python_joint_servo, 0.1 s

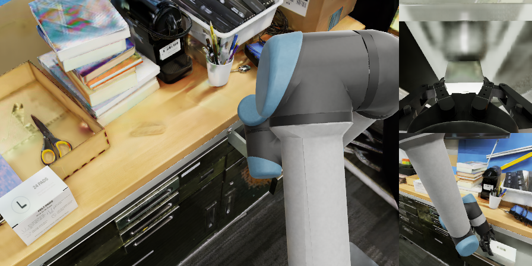R joints -214 -36 109 -185 -118 -132, 539 -334 237, 2 -58 -82, 100 4 0, 64. Camera 129 301 1176, 48 -37 -80, -61 -79 0
arm.servo_j([-3.727, -0.636, 1.904, -3.231, -2.056, -2.298])
arm.gripper.move(0.064)

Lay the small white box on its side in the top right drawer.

arm.servo_j([-3.727, -0.620, 1.899, -3.242, -2.056, -2.298])
arm.gripper.move(0.085)
